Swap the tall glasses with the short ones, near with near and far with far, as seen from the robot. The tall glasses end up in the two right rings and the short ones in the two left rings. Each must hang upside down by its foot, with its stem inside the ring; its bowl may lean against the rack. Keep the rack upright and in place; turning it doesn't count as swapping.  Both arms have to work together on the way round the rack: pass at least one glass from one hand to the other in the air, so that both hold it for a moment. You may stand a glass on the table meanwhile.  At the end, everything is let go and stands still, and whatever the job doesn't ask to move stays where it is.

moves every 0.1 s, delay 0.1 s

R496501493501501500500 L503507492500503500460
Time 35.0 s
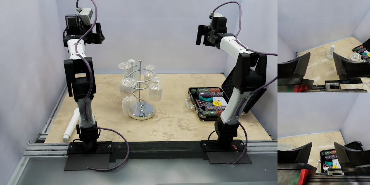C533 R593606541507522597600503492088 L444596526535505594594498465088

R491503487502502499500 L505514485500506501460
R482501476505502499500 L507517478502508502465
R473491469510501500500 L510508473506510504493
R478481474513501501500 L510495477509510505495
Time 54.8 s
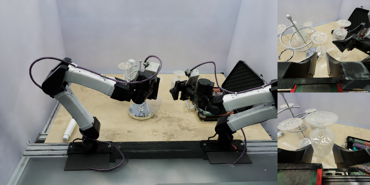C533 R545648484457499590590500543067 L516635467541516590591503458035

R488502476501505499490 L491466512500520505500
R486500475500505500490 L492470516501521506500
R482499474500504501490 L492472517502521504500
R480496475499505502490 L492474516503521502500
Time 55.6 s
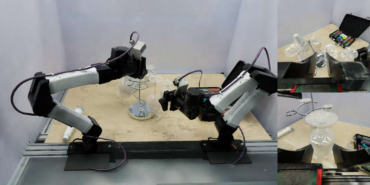C533 R528651466455501589589497545067 L502620484559514579580503440035

R465495482500502500490 L485494504507518497500
R463496483501502499490 L485499501507518497500
R465498486501502498490 L487499499507517497500
R463499486501501497490 L485497496508518496500
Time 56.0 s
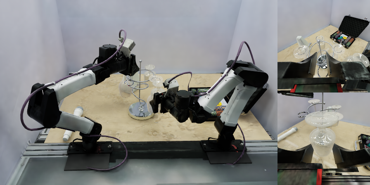C533 R516651461455501589589497545067 L492621489565510575576503435035

R462499487502501496490 L483497493510519496500
R468499490502501497490 L487498492509517497500
R466502494502500496490 L484501490510518496500
R465503499502500496490 L483503490511519496500
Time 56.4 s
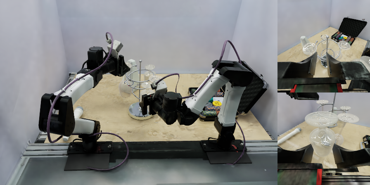C533 R507651459455501589589495545067 L484622490570504571571503430035

R471501501502500497490 L487504490509517497500
R471503501502500496490 L486507493509516498500
R474504501502500496490 L489508493510518499500
R476503500502500497490 L489512496507515499500
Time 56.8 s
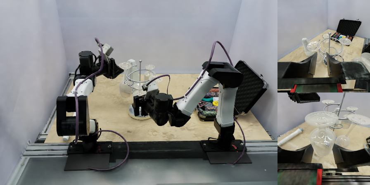C533 R497651459456500590590494544067 L474626491576495564565508424035

R472504500502499497490 L487520503504512500500
R470506502502499496490 L493519505505514500500
R467505505502499496490 L496521509504513500500
R467506506502499496490 L496523513502511499500
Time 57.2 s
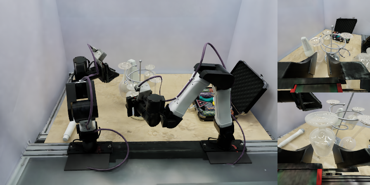C533 R490652460456499590590494544067 L470633495581494558558508419035

R473507507502499496490 L506515512503512500500
R477508507502499495490 L512504510506513501500
R480508508502499496490 L513500509506511501500
R482506508502499496490 L512499510505510501500
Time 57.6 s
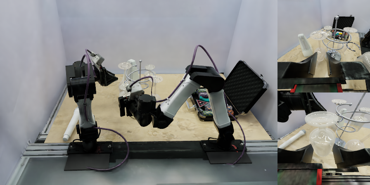C533 R483654463457499590590492543067 L470641500586494550551506414035

R484506509502499496490 L510502510503508501500
R486506508502499497490 L508504509502507500500
R488505508502499497490 L507506508501506500500
R489504506501499497490 L506505507501505500500
